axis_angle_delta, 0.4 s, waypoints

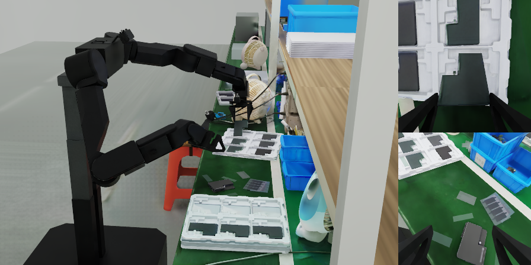R 455 -126 148, 58 53 -62, 74 -67 12, 77. L 537 427 77, 6 -38 -92, -98 15 -12, 65. Camera 579 -1760 805, -11 93 -34, 99 11 0

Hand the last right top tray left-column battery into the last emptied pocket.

right position: -1.2 -3.6 -1.1; rotation: 0.28 0.44 -0.85 7.6; gripper: 7.8
left position: 0.5 0.3 -2.7; rotation: 0.98 -0.11 0.18 6.1; gripper: 5.2
